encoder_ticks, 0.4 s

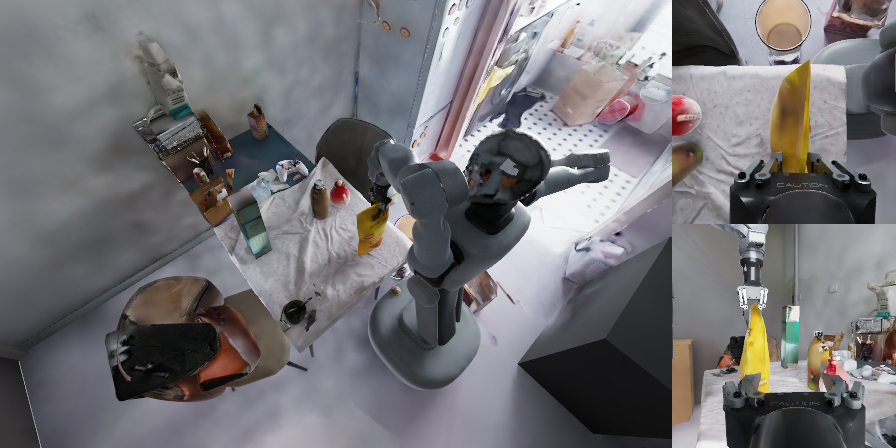R joints -147 21 79 113 72 37 -59, 276 -228 199, 41 91 0, 91 -41 0, 79. L joints 68 78 -57 -121 -91 27 51, 306 105 257, 0 0 -100, -100 6 0, 29. Camera -98 659 1201, 41 -35 -84, -65 -76 0
375,2291,2951,3332,2870,2469,1373,79,2824,2931,1397,675,1016,2354,2631,29

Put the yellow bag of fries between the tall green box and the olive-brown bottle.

375,2291,2951,3332,2870,2469,1373,80,2826,2925,1400,688,1022,2356,2636,0
